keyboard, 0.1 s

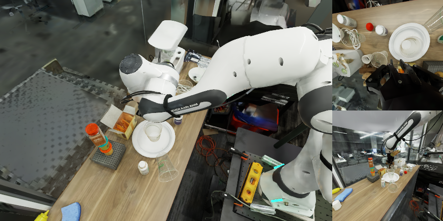R -78 665 470, 7 97 22, -41 23 -88, 26. Camera 835, 0 82 57, 100 0 0

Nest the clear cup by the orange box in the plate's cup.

> a1 w7
